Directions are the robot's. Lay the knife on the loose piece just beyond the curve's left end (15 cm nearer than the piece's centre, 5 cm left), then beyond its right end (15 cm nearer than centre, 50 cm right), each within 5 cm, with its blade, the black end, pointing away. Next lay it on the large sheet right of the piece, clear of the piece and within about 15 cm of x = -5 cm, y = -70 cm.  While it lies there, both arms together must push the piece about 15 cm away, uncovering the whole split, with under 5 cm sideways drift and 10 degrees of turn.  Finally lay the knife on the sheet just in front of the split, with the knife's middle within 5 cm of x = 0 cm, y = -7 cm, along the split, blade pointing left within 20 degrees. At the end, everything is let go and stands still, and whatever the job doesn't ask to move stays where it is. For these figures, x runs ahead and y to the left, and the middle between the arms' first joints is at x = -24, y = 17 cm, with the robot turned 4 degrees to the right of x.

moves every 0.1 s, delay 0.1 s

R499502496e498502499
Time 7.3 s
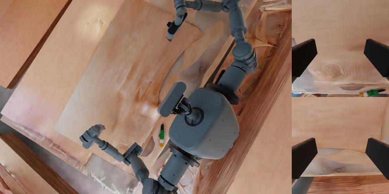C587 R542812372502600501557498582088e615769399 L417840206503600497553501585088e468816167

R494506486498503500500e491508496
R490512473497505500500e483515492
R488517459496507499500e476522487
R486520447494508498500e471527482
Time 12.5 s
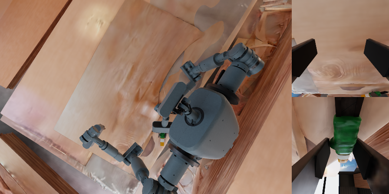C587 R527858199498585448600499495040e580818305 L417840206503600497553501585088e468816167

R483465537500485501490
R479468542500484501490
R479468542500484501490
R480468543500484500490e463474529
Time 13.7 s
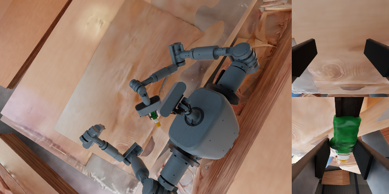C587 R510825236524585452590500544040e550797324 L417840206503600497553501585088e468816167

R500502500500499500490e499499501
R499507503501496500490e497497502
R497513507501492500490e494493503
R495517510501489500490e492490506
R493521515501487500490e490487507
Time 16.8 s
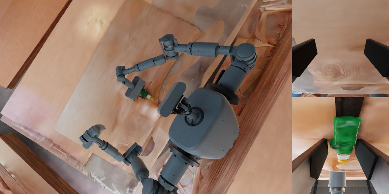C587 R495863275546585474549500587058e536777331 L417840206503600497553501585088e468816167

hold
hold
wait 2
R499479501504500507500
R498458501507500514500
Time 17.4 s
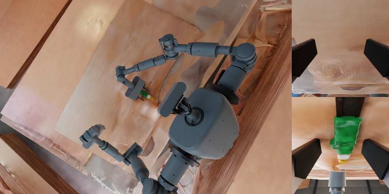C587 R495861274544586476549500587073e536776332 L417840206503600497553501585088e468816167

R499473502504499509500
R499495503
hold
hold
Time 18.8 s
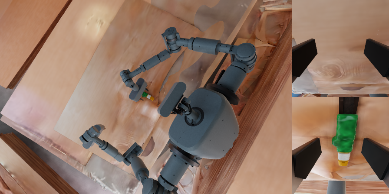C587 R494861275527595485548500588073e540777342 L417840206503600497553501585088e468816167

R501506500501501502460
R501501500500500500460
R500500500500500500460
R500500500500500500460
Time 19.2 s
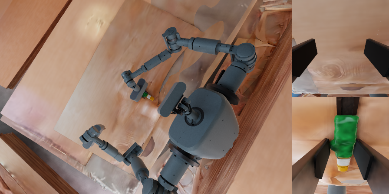C587 R495864275525596486549500587041e541778342 L417840206503600497553501585088e468816167

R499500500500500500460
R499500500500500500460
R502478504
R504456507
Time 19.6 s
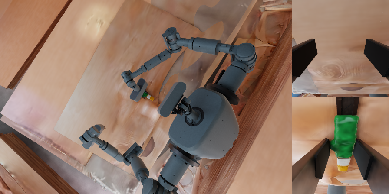C587 R495862276526596486549500587040e541778344 L417840206503600497553501585088e468816167

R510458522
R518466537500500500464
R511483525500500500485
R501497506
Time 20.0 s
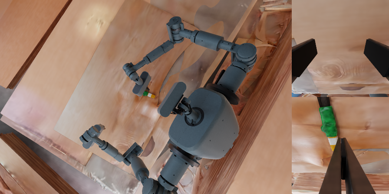C587 R500847286526596486549500587000e544772355 L417840206503600497553501585088e468816167

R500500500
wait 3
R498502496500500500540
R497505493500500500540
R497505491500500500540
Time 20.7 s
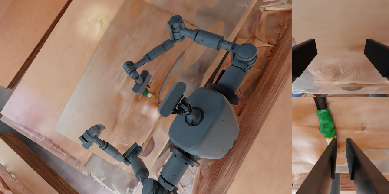C587 R500847286526596486549500587025e544772356 L417840206503600497553501585088e468816167

R497504493500500500536
R498504494500500500520
R498504494
R498503494
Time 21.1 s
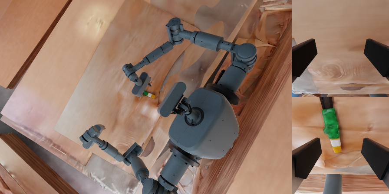C587 R499849283526596486549500587072e543773353 L417840206503600497553501585088e468816167

R498503495
R498503496
R498502497
R499502497
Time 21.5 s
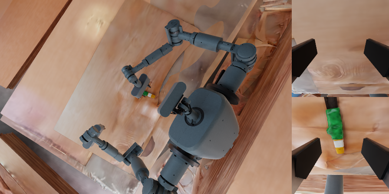C587 R498850281526596486549500587072e542773351 L417840206503600497553501585088e468816167

R499502497
R499502497
R499502497
R499501498
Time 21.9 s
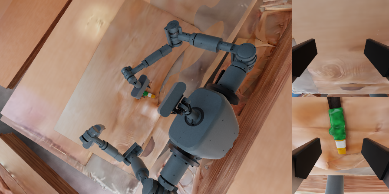C587 R497851279526596486549500587072e541774349 L417840206503600497553501585088e468816167

R499501498
R499502498
R499501499
R499501499
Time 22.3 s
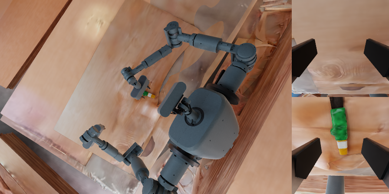C587 R497851278526596486549500587072e541774348 L417840206503600497553501585088e468816167

R499502498
R500501498
R500501499
R499501498
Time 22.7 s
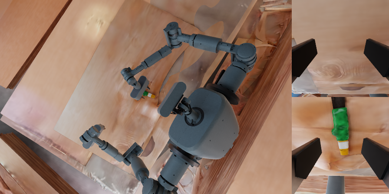C587 R497852278526596486549500587072e541774348 L417840206503600497553501585088e468816167

R499501498
R499501498
hold
hold
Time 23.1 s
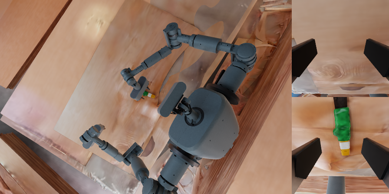C587 R496852277526596486549500587072e540774347 L417840206503600497553501585088e468816167

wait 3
R500506501500496500500
R500512501500493500500
R500514501500493500500
R499514501500493500500
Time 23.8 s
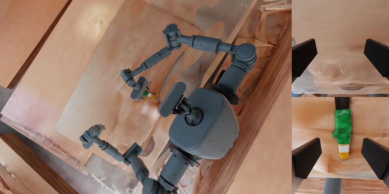C587 R496855277526596488543500590072e540775345 L417840206503600497553501585088e468816167

R500509501500496500500
R500509500
R500512500
R501513500
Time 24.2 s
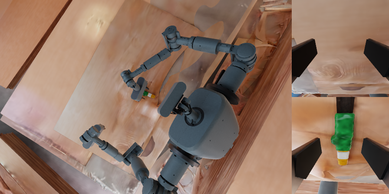C587 R496860278527596489538500592072e540776344 L417840206503600497553501585088e468816167

R500512499
R500506500500500500460
R501501500500500500460
R500500500500500500460
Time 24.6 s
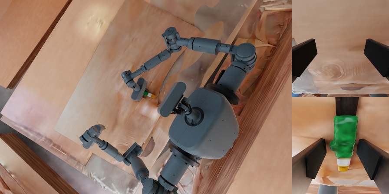C587 R496864277527596489538500592048e541777343 L417840206503600497553501585088e468816167

R500500500500500500460
R500500500500500500460
R500500500500500500460
R502478503
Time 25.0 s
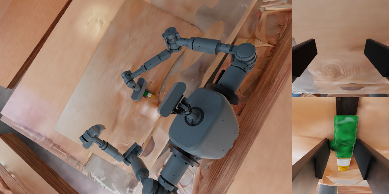C587 R496864277527596489538500592040e541777344 L417840206503600497553501585088e468816167

R504456507
R510458523500504500490
R518466537500509500490
R511483524500506500490
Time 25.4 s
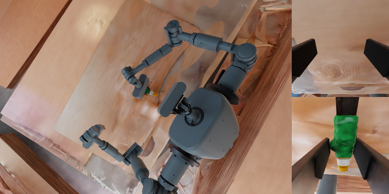C587 R500849283527596487542500591040e542773351 L417840206503600497553501585088e468816167

R501497507
hold
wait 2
R501503508501499500490e502497505
R506511532502497500490e509490521
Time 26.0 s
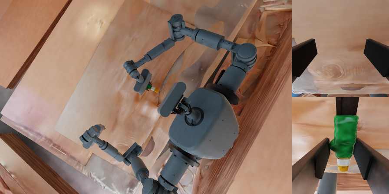C587 R502846288526596487545500589040e546771360 L417840206503600497553501585088e468816167

R512519563503496500490e519481540
R521523592504497499490e531471555
R533523612503497498490e542462562
R545519624503499497490e554455563
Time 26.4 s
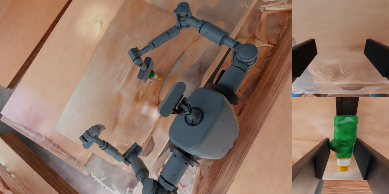C587 R509855317528596491539497592040e556761376 L417840206503600497553501585088e468816167

R558512626502502498490e564451558
R568505620500504499490e572450551
R574500606499506499490e575453539
R573497587499507501490e572460527
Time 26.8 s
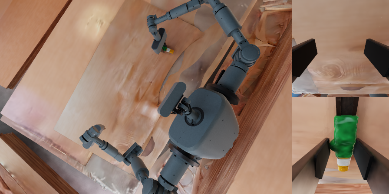C587 R535860369530595491540496592040e583742399 L417840206503600497553501585088e468816167

R566497566498507502490e564467518
R551497544498507502490e549477509
R531498524499505501490e530487504
R511499509e511496501
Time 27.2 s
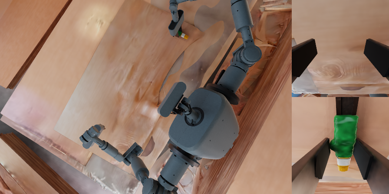C587 R561859394527595486549499587040e607729406 L417840206503600497553501585088e468816167

R502499502
hold
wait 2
R499506500
R500512500
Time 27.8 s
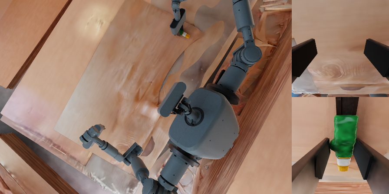C587 R562859395526595485550500587040e609729406 L417840206503600497553501585088e468816167

R501513499
R500510500
R500505500500499500532
R500501499500499500532
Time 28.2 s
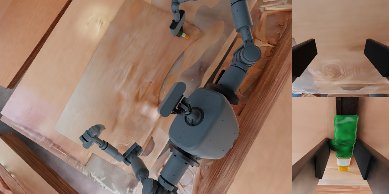C587 R562863395526595485550500587044e608731406 L417840206503600497553501585088e468816167

R500500500500500500524
hold
hold
hold
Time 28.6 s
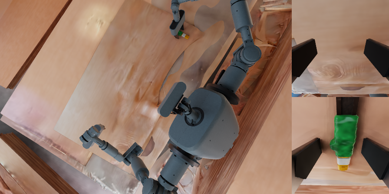C587 R562864395526595485549500587072e609730406 L417840206503600497553501585088e468816167

hold
R499479501504500507500
R497458502508500514500
R498471502505500509500
R500493501
hold
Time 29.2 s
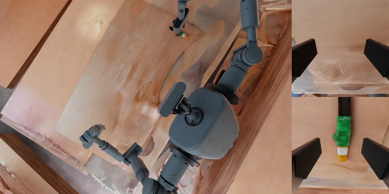C587 R561853395514599493548500587072e620722406 L417840206503600497553501585088e468816167

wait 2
R500506500501501502500
R500512500502501503500
R501513500502500503500
R501514500502500503500
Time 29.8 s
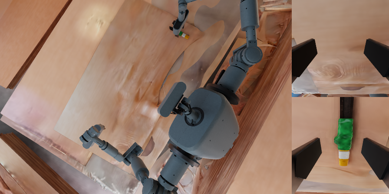C587 R560856395511599494549500587072e620723406 L417840206503600497553501585088e468816167

R502514500502501503500
R501514500501500504500
R501513500501500503500
R502512500502501502500
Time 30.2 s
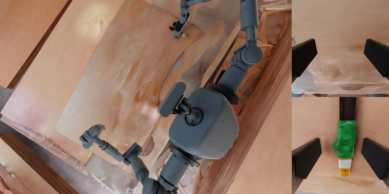C587 R560862395505600497549500587072e621725407 L417840206503600497553501585088e468816167

R501507500
R501502499500500500460
R500500500500500501460
R500500500500500501460
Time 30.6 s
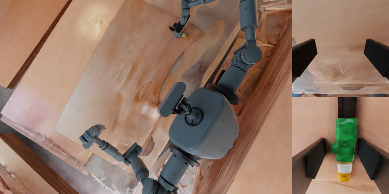C587 R561865395503600498550500587047e621726407 L417840206503600497553501585088e468816167

R501500500500500500460
R500500500500500500460
R499500500500500500460
R503478503
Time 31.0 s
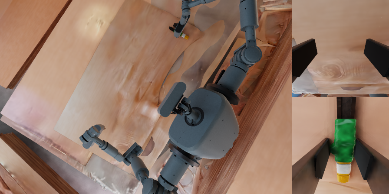C587 R560865395503600498550500587040e623726406 L417840206503600497553501585088e468816167

R507456504
R502471504
R499493502
hold
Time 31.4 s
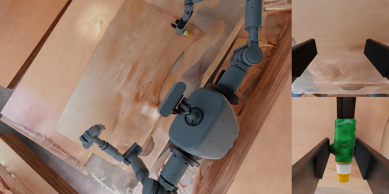C587 R563854396503600498551500586040e630721406 L417840206503600497553501585088e468816167

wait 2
R514502516500504499490e511498498
R554506553500515498490e541494493
R600510584500527499490e572493484
R631512587500532500490e584497474
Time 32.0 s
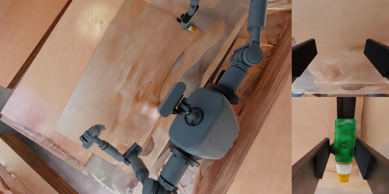C587 R579856412504600497563500578040e640720403 L417840206503600497553501585088e468816167

R631512566501530501490e574502470
R591509535501520501490e548504477
R536504511500508500490e519503490
R505501502
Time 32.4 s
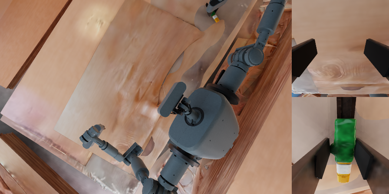C587 R624860434503600497586499551040e666720393 L417840206503600497553501585088e468816167

hold
hold
hold
R500506500
R500511500
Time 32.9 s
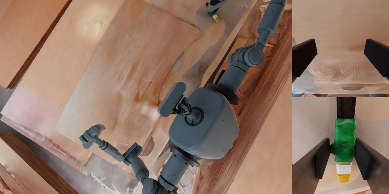C587 R624861435502600497586500551040e666720393 L417840206503600497553501585088e468816167

R501513499
R501510499
R501505499500500500532
R500501500500500500532
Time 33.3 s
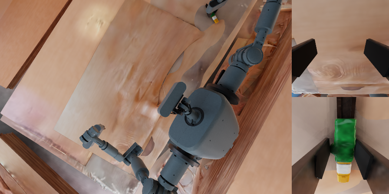C587 R624865435502600497586500550044e663721395 L417840206503600497553501585088e468816167

R500500500500500500524
hold
hold
hold
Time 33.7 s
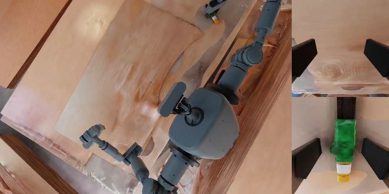C587 R624865435502600497586500550072e664721395 L417840206503600497553501585088e468816167

hold
R497478497
R494456495
R491471501
R494493502
hold
